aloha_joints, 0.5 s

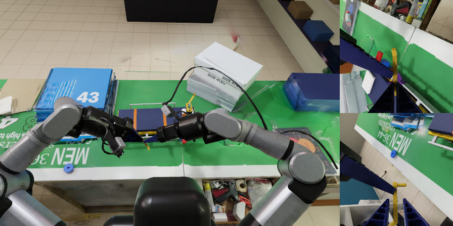R joints 60 -144 -91 -106 22 -42 101, 355 44 247, 8 85 -52, 45 -49 -74, 21. L joints -90 81 -50 -98 -41 -73 20, 360 69 248, -4 -75 -66, -40 62 -68, 5. Camera -5 -1 922, 59 -6 -81, -4 -100 4
[-1.572, 1.415, -0.870, -1.703, -0.724, -1.278, 0.348, 0.05, 1.051, -2.521, -1.592, -1.853, 0.385, -0.730, 1.758, 0.20]

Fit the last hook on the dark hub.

[-1.572, 1.415, -0.870, -1.702, -0.725, -1.279, 0.348, 0.00, 1.057, -2.533, -1.592, -1.845, 0.379, -0.730, 1.752, 0.00]
